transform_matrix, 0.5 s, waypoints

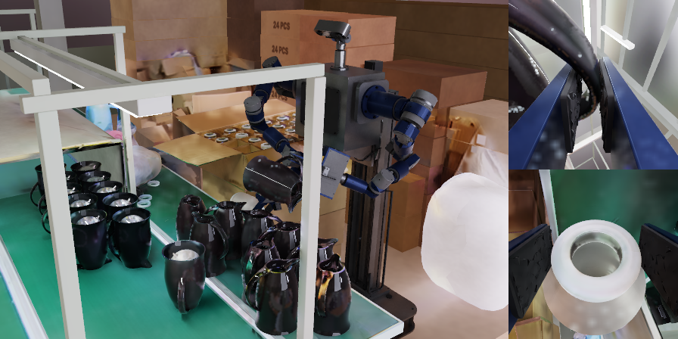R 288 -87 101, 25 -54 -80, 97 13 22, 57. L 343 181 409, 82 -38 43, -48 -2 88, 11. Camera 1330 1418 946, -52 -78 -34, -83 56 0
right matrix: 0.016 0.968 0.252 0.288 0.832 0.127 -0.541 -0.087 -0.555 0.218 -0.803 0.101; gripper: 0.057
left matrix: 0.327 -0.475 0.817 0.343 0.925 -0.018 -0.381 0.181 0.196 0.880 0.433 0.409; gripper: 0.011

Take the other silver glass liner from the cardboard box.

right matrix: 0.024 0.960 0.278 0.282 0.812 0.143 -0.565 -0.084 -0.583 0.240 -0.776 0.056; gripper: 0.017
left matrix: 0.328 -0.472 0.818 0.343 0.925 -0.017 -0.380 0.181 0.193 0.881 0.431 0.408; gripper: 0.000
